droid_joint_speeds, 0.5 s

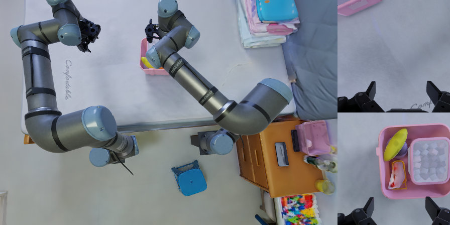R joints -51 -106 -80 -84 90 -42, 552 -66 273, 0 -1 -100, 99 -16 0, 87. L joints -78 -104 -81 -84 90 130, 611 335 276, 0 1 -100, -88 47 1, 87. Camera 90 -6 1091, 13 -5 -99, -9 -100 4

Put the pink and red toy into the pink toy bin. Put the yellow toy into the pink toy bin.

done
